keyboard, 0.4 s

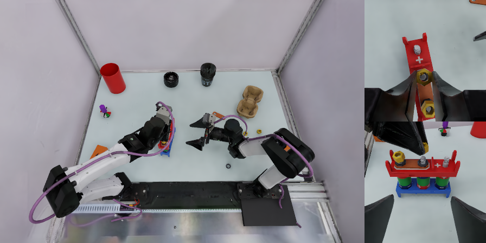R 24 819 414, -98 4 20, 20 0 98, 87. L -86 795 433, 32 52 79, 93 0 -38, 22. Camera 969, -1 86 51, 100 2 0

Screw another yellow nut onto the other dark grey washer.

L> a1 f8 s1 x13
